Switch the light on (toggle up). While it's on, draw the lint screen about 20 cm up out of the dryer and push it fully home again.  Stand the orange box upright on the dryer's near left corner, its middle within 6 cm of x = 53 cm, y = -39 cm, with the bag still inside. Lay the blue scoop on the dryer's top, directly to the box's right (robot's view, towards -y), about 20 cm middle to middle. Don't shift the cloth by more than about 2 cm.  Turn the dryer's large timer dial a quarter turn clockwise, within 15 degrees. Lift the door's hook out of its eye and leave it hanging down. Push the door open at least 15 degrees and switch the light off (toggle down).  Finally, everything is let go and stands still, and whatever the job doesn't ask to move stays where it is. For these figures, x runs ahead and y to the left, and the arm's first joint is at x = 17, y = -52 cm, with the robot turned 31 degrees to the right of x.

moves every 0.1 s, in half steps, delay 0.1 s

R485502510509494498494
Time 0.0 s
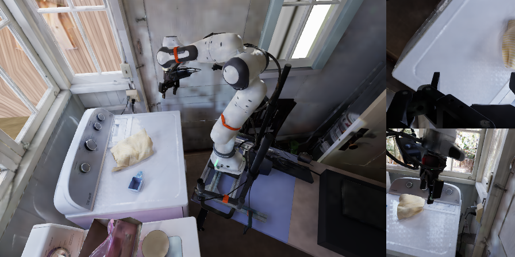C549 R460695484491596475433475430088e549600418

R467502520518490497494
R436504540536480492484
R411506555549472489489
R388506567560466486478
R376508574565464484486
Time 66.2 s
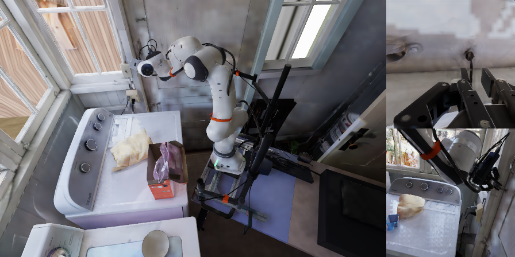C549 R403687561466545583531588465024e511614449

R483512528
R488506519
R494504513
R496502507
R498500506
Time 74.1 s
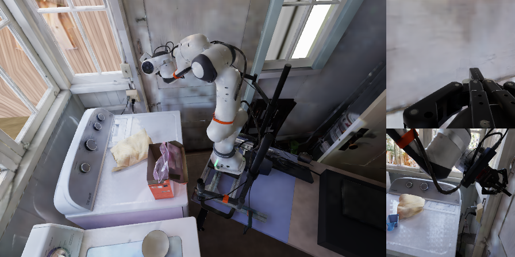C549 R439683564501547588501588453001e521606439

R554498530
R536496525
R516494515
R506492508
R499490504
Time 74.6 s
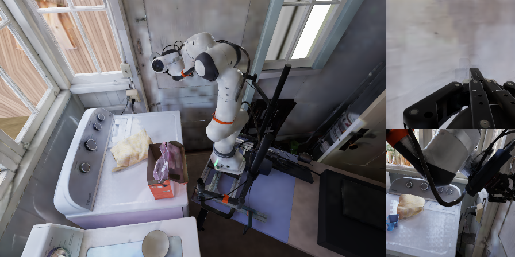C549 R449685569501548588500588452001e524605439

R499490502
R499490502
R499490502
R499492502
R499494502
hold
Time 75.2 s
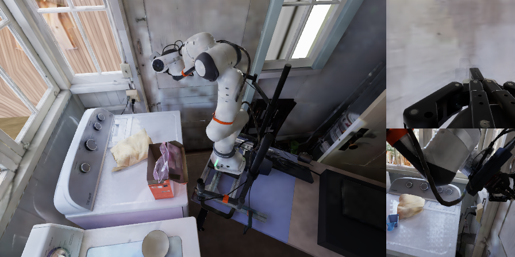C549 R449684569500547588500588453001e525605439

hold
hold
R498500508
R499500512
R499500518
R498502522
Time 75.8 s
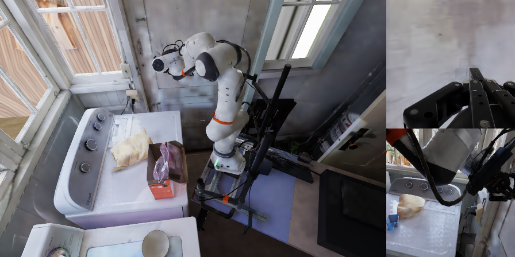C549 R449683569500547588500588453001e525605439

R495502526
R493504529
R491506531
R490508533
R489510536
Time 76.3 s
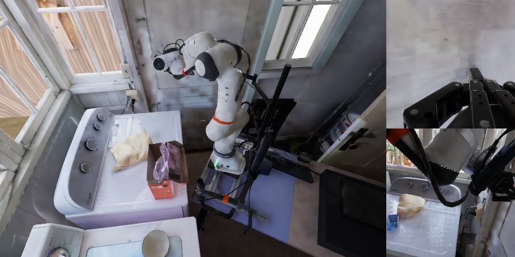C549 R450682571501547588499588453001e525605440

R491510539499500498500
R495508546
R499508554499502498500
R504508570499504498500
R509508582499506496500
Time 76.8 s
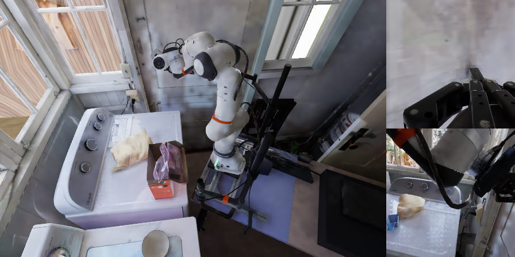C549 R450683575501546589498589454001e524606442

R513508596497508495500
R516510603497508495500
R519510618497510497500
R522512632497510497500
R521512640497512497500
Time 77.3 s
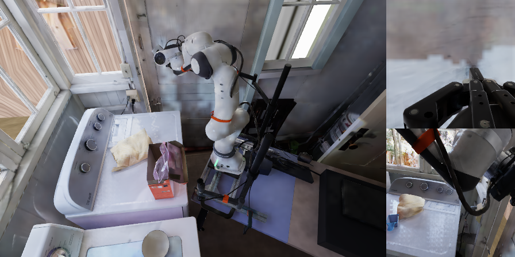C549 R454682588505547588495589454000e521610450

R522512646499512496500
R521512648499512496500
R520514650499512496500
R518514643499512496500
R516514636499510496500
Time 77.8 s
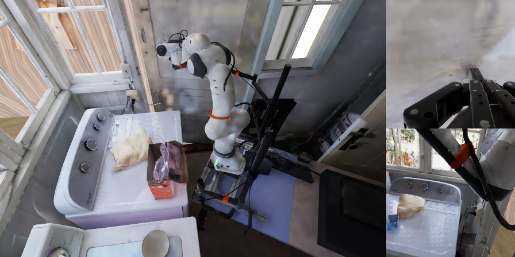C549 R460682610512547587491588453000e517620462

R512514614500510494500
R506514592500508494500
R498514562500506494500
R491514537497504495500
R488514519497502495500
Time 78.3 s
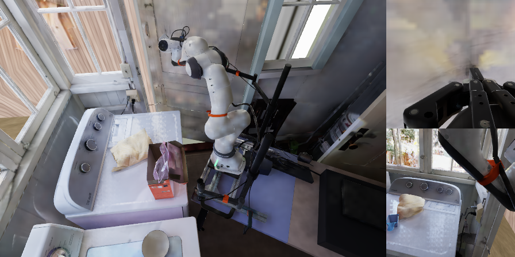C549 R464682626516546587490589455000e515630473

R489514509497502495500
R492514506495502494500
R493514504495502494500
R491514503497502495500
R493510504
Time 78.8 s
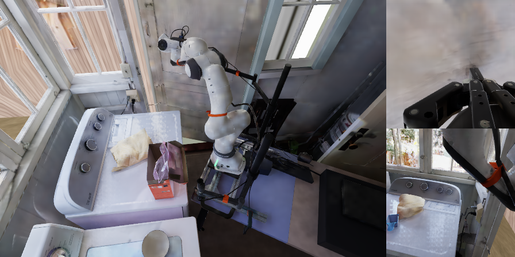C549 R463683628517547587490588454000e514632474

R495506503
hold
R502496501
R504496499
R504496499
